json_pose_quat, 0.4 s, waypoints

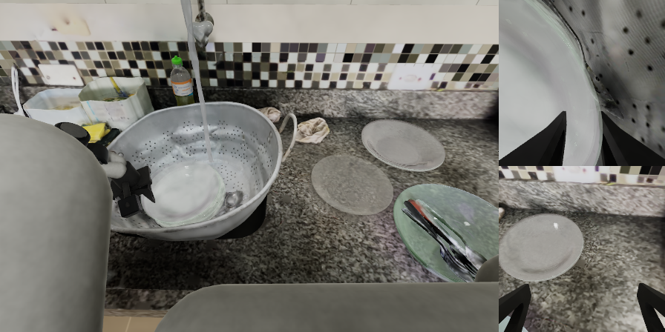R 421 -520 216, 88 8 -47, 9 -100 0, 89. L 475 340 -54, 1 -21 -98, -35 92 -20, 27. Base. Camera 63 57 509, 70 0 -72, -1 -100 0
{"right": {"position": [0.421, -0.520, 0.216], "rotation": [0.023, -0.858, -0.036, -0.513], "gripper": 0.089}, "left": {"position": [0.475, 0.340, -0.054], "rotation": [0.014, 0.176, -0.979, 0.103], "gripper": 0.027}, "base": [0.000, 0.000, 0.000]}

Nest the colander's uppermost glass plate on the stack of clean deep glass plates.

{"right": {"rotation": [0.024, -0.857, -0.036, -0.513]}, "left": {"position": [0.470, 0.346, -0.037], "rotation": [0.008, 0.188, -0.971, 0.148], "gripper": 0.000}}
